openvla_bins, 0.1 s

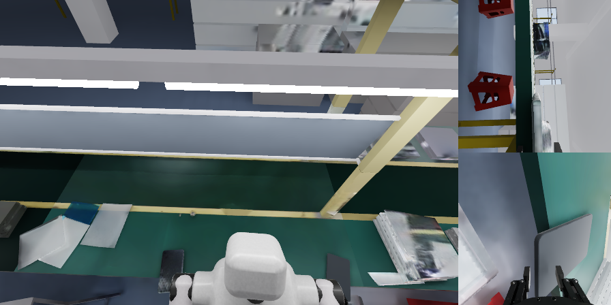R 525 700 1007, 21 -12 97, 21 -96 -16, 35. L -277 672 1046, -27 -74 62, 0 -64 -77, 44. Camera 1245, 0 -63 -78

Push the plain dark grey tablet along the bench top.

130 123 132 120 126 130 129 128 129 128 127 128 128 159
